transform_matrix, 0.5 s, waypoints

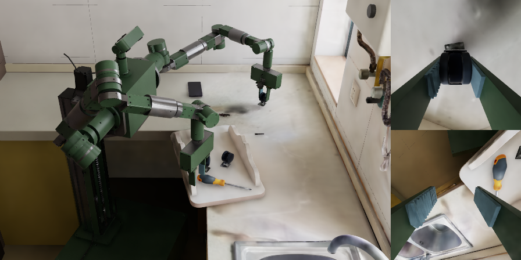R 385 -248 168, 0 0 -100, 21 98 0, 59. L 469 565 57, 0 0 -100, -89 45 0, 34. Camera 775 -1443 1226, -26 78 -56, 95 31 0
right matrix: -0.978 0.208 -0.001 0.385 0.208 0.978 -0.003 -0.248 0.000 -0.003 -1.000 0.168; gripper: 0.059
left matrix: -0.453 -0.892 -0.003 0.469 -0.892 0.453 -0.001 0.565 0.002 0.002 -1.000 0.057; gripper: 0.034

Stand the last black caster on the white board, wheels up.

right matrix: -0.978 0.209 -0.001 0.386 0.209 0.978 -0.004 -0.248 0.000 -0.004 -1.000 0.168
left matrix: -0.537 -0.843 0.029 0.501 -0.843 0.536 -0.041 0.387 0.019 -0.046 -0.999 0.117; gripper: 0.000
